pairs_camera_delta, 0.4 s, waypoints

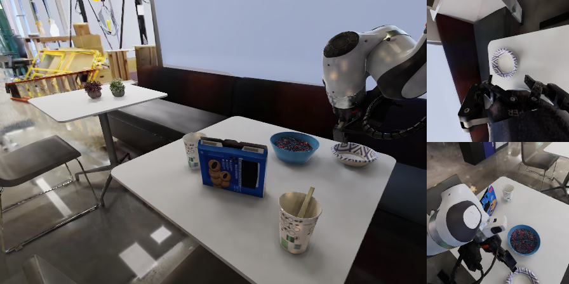R 436 -37 760, 47 51 72, -55 81 -21, 88. Camera 456, -2 -90 -43

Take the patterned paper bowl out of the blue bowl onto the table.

done
